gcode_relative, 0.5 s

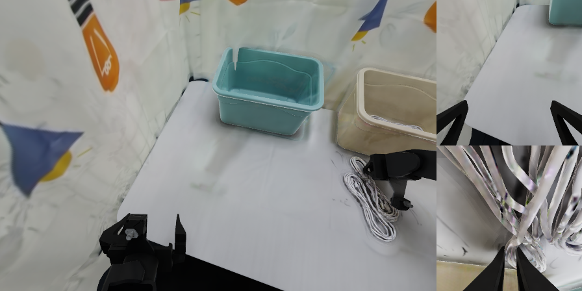R 446 -433 13, 30 -2 -95, 5 100 0, 13. L 289 162 120, 85 7 -53, 1 -99 -12, 99. Base. Camera 218 24 557, 50 0 -86, 0 -100 0

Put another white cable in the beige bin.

T1 G91 G1 X-9.3 Y2.2 Z16.4 A-0.6 B1.2 C0.1 S0.0
M100 (base) 0.0 0.0 0.1
